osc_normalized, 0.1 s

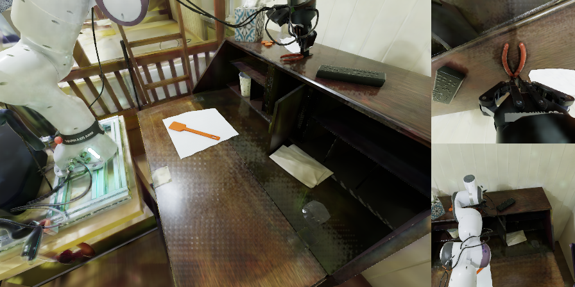R 833 -160 271, 28 -11 -95, 37 93 0, 13. Camera 241 -650 523, 26 66 -71, 89 -44 -8

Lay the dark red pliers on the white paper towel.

[-0.013, -0.004, 0.000, 0.002, 0.013, 0.000, 0.99]
